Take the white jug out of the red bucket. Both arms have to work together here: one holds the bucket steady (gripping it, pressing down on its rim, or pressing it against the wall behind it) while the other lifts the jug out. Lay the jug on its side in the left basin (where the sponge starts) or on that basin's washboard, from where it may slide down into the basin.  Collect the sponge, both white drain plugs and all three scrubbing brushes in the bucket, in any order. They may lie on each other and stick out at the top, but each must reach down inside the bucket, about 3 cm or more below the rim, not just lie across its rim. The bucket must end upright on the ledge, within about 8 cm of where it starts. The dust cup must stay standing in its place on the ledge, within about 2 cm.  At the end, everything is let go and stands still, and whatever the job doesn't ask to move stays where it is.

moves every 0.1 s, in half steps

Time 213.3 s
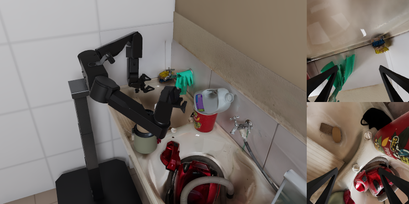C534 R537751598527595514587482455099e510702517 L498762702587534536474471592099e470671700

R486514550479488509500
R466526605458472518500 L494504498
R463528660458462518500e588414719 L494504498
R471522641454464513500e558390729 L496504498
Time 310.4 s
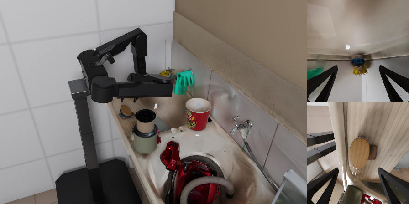C534 R455762640474592472582537544096e515695595 L503768723558561553433500574099e477663680

hold
hold
R493524497498500495500
R484546496497498492500
R474558496496496494500e475498550
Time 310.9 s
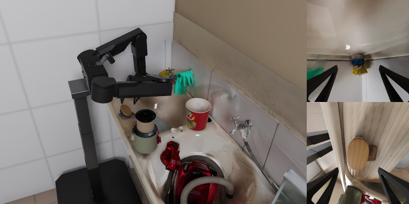C534 R453768640477593471583534544096e514695598 L503768723558561553433500574099e477663680

R467564495494498498500e472502553
R480562492492496493500
R485558500495498491500
R486538498
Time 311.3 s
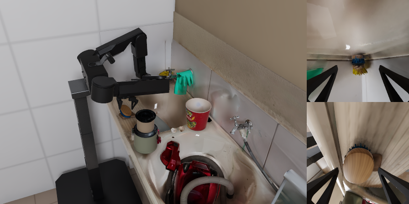C534 R450777639482593468584532545096e510696606 L503768723558561553433500574099e477663680

R486518498
R495506502499502502460
R497504501499502502460
R496504500502502501460
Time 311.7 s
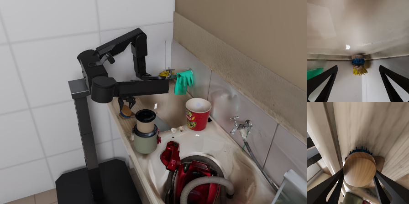C534 R449779639482593467584532544065e509698607 L503768723558561553433500574099e477663680

R496504500502500501460
R494504498499500502460
R496504498499500502460
R496502498
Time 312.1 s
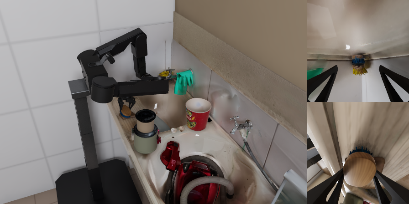C534 R448780639482593467584532544065e509698607 L503768723558561553433500574099e477663680

hold
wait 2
R511460505506506500490
R520420510512510503490
R549400502516514498490
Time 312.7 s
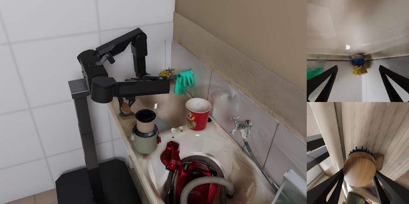C534 R450772640479593472585532541065e511694603 L503768723558561553433500574099e477663680

R577406497520520489490e538392429
R595422478520528487490e538394407
R610430469520528482490
R615434462519532484490
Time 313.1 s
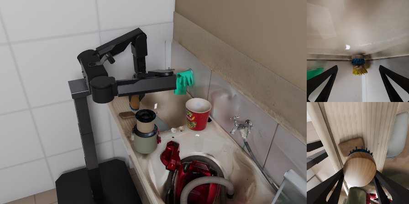C534 R469759636482598488595520525065e518678584 L503768723558561553433500574099e477663680

R613434466521532485490
R612432470522532483490
R615432471520532482490
R612430468519528484490
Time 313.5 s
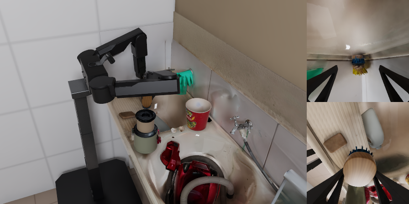C534 R491748629490599504599510504065e521669560 L503768723558561553433500574099e477663680

R615430467519528486490
R616430463513526488490
R621430463513524488490
R625428464513524488490
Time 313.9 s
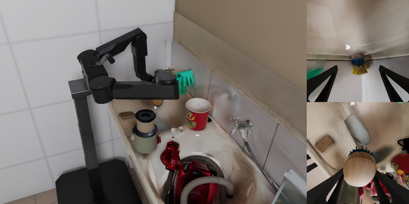C534 R511738621496599513599505490065e518664541 L503768723558561553433500574099e477663680

R625428458511524489490
R624426460510524491490
R625424458510524491490
R626432461513524490490
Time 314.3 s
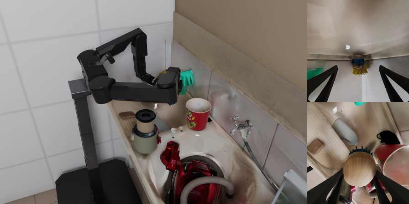C534 R533728612502598518598502478065e514662530 L503768723558561553433500574099e477663680

R629442459513526490490
R581460475507518492490e487480488
R539470490504510495490e491478496
R506478500
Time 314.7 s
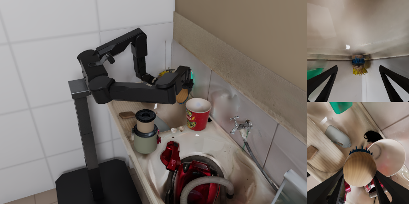C534 R546723608507597522595501469065e512660527 L503768723558561553433500574099e477663680

R502484501
R502484501
R501484503
R501486503
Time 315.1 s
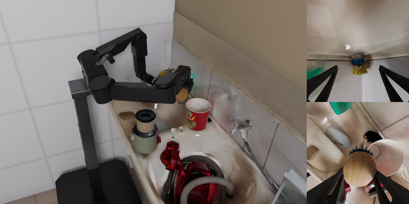C534 R546722608507597522595500469065e512660527 L503768723558561553433500574099e477663680

R502492501
hold
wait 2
R546508488505508498490
R593516479508518497490
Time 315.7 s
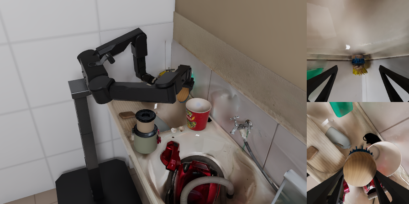C534 R550720608509596525595500468065e512660527 L503768723558561553433500574099e477663680

R621542469507528499490
R616568469507528499490
R572592482502518501490
R538600492499508502490
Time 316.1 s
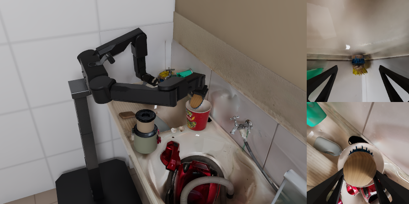C534 R570730603516594529589500454065e515666530 L503768723558561553433500574099e477663680

R512608496
R505614498499502502490
R502614496
R500614496498500504490
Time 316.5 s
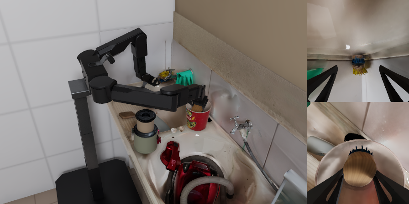C534 R572749603516594531589500454065e518675532 L503768723558561553433500574099e477663680

R499576497
R497538497e504526502
R499512497e502516496
R499508502
